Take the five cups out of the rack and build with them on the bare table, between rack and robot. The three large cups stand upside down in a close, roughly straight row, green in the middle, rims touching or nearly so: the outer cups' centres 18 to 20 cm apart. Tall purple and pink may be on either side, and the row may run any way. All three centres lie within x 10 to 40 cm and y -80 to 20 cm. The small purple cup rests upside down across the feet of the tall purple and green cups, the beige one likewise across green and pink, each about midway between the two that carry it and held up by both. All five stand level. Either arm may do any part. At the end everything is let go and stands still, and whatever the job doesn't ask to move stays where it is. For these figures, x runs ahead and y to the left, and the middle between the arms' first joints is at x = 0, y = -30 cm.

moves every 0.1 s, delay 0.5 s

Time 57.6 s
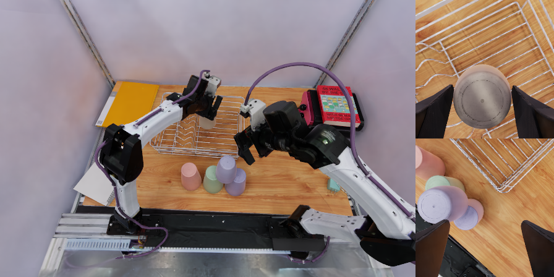C559 R535642331454571553575498566085 L501670396543567560583496445067

L496477423502516498490
L496490408501519499490
L497495405502521498490
L494503408502520497490
L491510411502518498490
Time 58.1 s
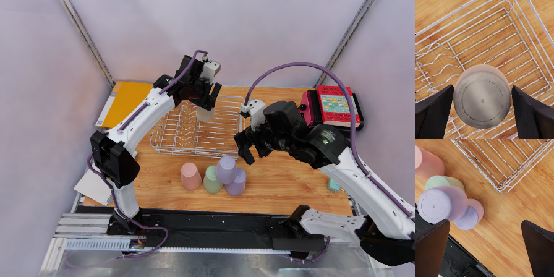C559 R535642331454571553575498566085 L498651390546568557580496440067

L495515419502515497490
L500517426503512497490
L506521447502508497490
L510523466502503497490
L510515488502499497490
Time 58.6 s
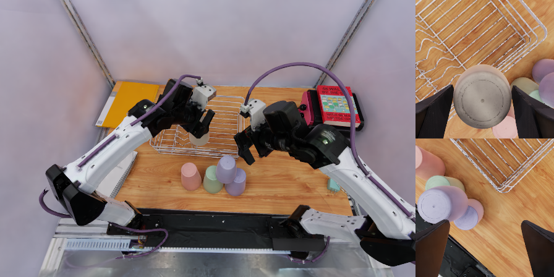C559 R535642331454571553575498566085 L494649356556569547567496426067

L509508499502497497490
L507499504503498496490
L507497503503499495490
L507498501502500496490
L506499501502500496490
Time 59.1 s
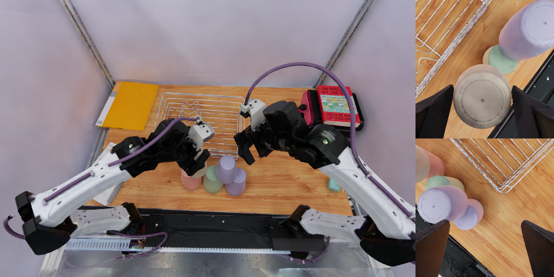C559 R535642331454571553575498566085 L494657330562569536554496416067

L505499500502500497490
L503499500
L502497500
L500497500
hold
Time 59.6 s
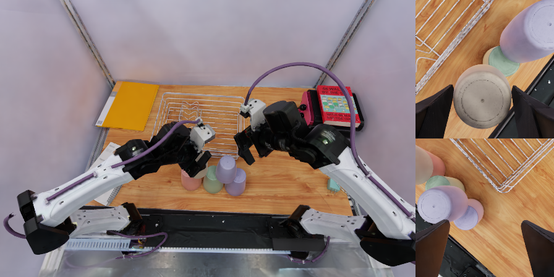C559 R535642331454571553575498566085 L495659330562568539556496417067

hold
hold
hold
hold
hold
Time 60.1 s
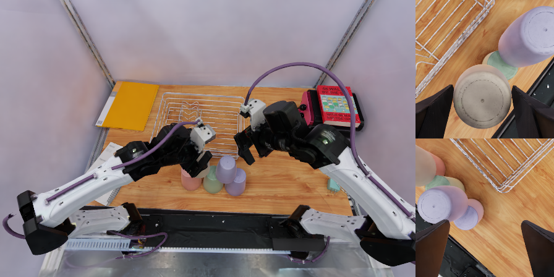C559 R535642331454571553575498566085 L496658331564566540556496417067

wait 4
L501506499
L503511499
L504514499
L505513501
L505508503
L505506503
L503504502
L502504501
L501504501
L501504500
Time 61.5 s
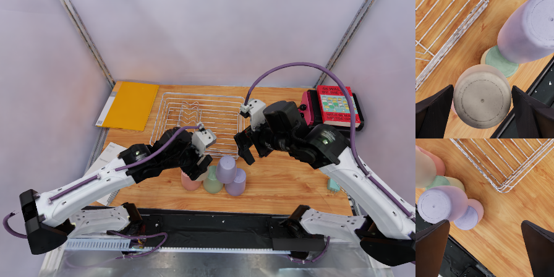C559 R535642331454571553575498566085 L496663330563568539556496417067

L500504500
L500504500
L500503500
L500504500
L499503500
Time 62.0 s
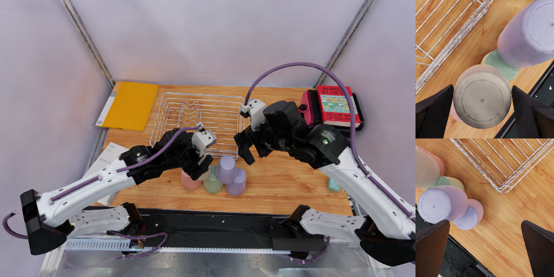C559 R535642331454571553575498566085 L497663330564566540556496417067

L499503500
L499503500
L499503500
L499503500
L499503500499500501519
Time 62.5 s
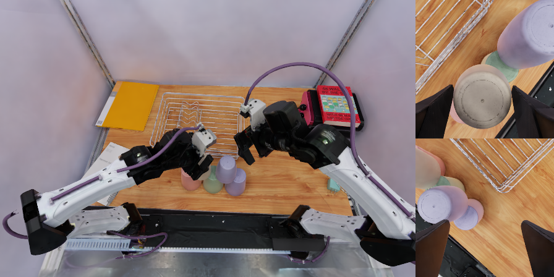C559 R535642331454571553575498566085 L497663330564565540556496417067

L499503500499500501519
L499503500499500501518
hold
L500498499
L500497499
L500497499
L500497500
L501496500
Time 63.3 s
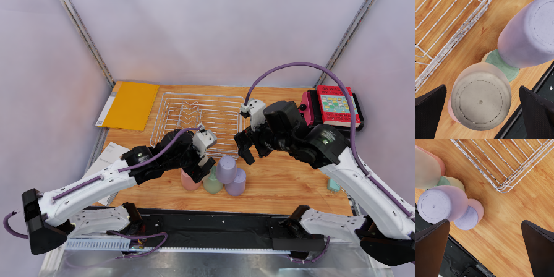C559 R535642331454571553575498566085 L497664330564566540556496417085

L501496500
L501496500
L501496501
L501496501
L501496501
L501496501
L501496501
L501496501
L501497501
L501498500
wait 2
L497491498
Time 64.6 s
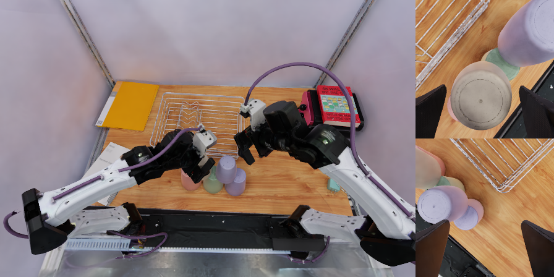C559 R535642331454571553575498566085 L497665330563567539556496417085

L493484496
L486471490499500501500
L478462485
L469464478
L460471473498500503500
L462485473497500504500
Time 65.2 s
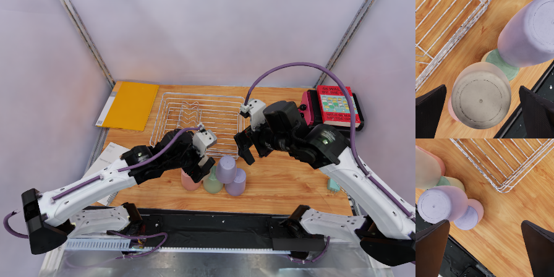C559 R535642331454571553575498566085 L497663330563566539556496417085

L467492477497500504500
L480500485497500504500
L489506492497500505500
L495508496497500504500
L497507498498500503500
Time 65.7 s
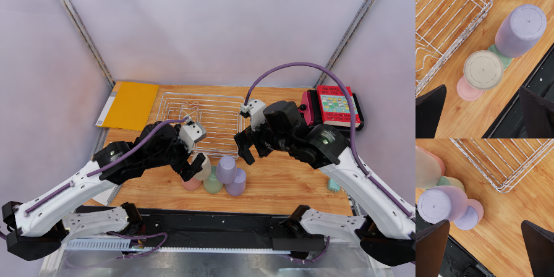C559 R535642331454571553575498566085 L489647325566563541556496417085

L499506499
L500505499
L500505500
L500504500
L500504500
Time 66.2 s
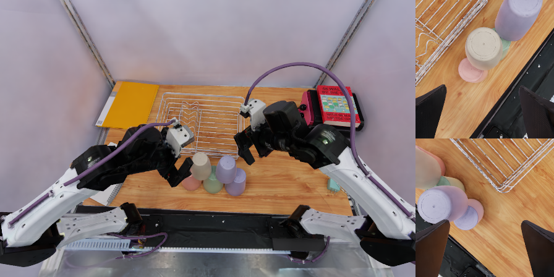C559 R535642331454571553575498566085 L483644321565565540556496417085

L500503500
L500502500
L500502500
L500502500
hold
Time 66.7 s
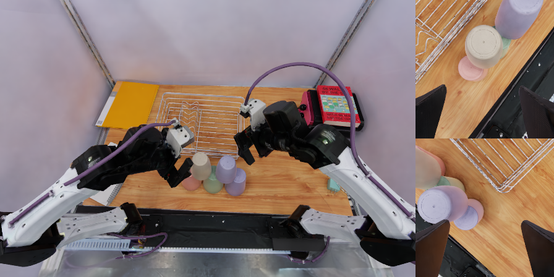C559 R535642331454571553575498566085 L483645320564565540556496417085

hold
hold
hold
hold
hold
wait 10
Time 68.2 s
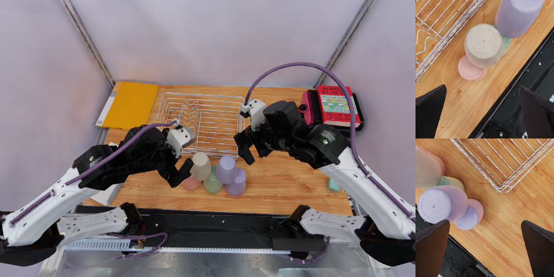C559 R535642331454571553575498566085 L483645320564566540556496417085

hold
hold
hold
hold
hold
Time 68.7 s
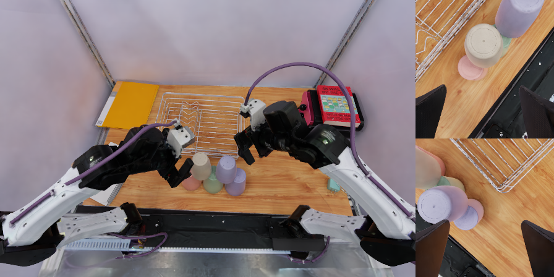C559 R535642331454571553575498566085 L483646320564566540556496417085

done
